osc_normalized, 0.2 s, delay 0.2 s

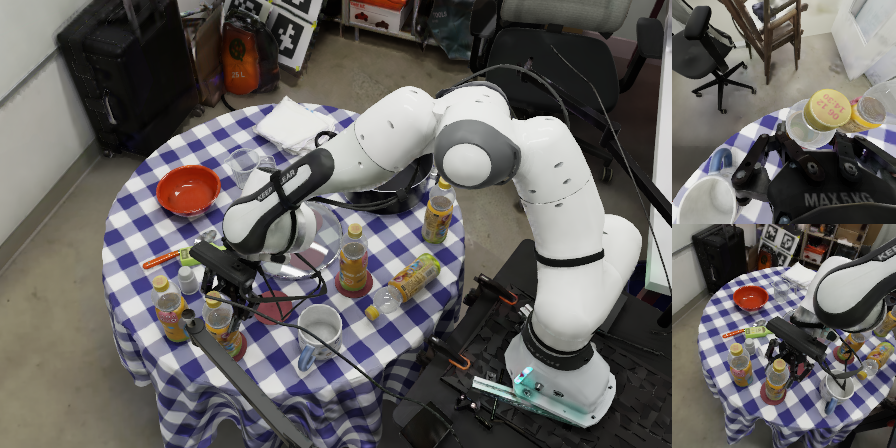R 558 370 125, -4 63 -77, 100 6 0, 59. Camera -29 715 1276, 38 -48 -79, -78 -63 0

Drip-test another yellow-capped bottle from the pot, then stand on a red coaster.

[0.000, 0.000, 0.000, 0.000, 0.000, 0.000, 0.55]
